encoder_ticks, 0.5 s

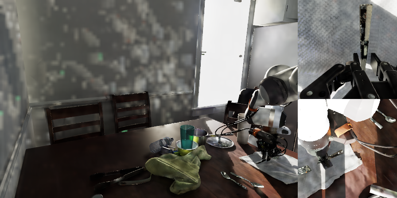R joints -45 57 -28 -87 34 134 35, 649 262 15, 0 0 -100, 50 86 0, 26. Camera -574 190 586, 78 59 -22, 60 -80 2
1541,2692,1728,1062,2432,3577,2445,26

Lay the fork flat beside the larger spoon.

1541,2689,1727,1057,2433,3577,2439,24
